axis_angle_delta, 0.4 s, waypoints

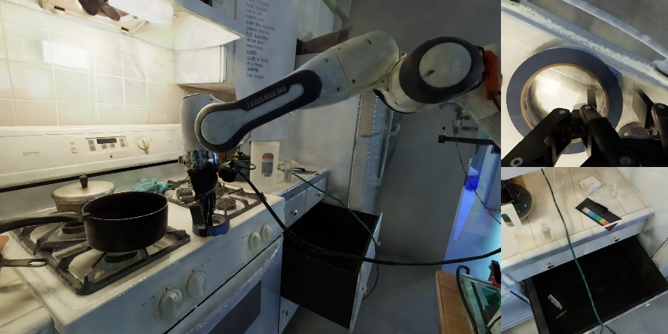R 685 216 21, -8 -3 -100, -44 90 1, 42. Camera 262 658 328, 54 -81 -21, -83 -56 5

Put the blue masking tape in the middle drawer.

position: 0.2 0.0 0.0; rotation: 0.10 -0.85 -0.52 0.5; gripper: 0.0
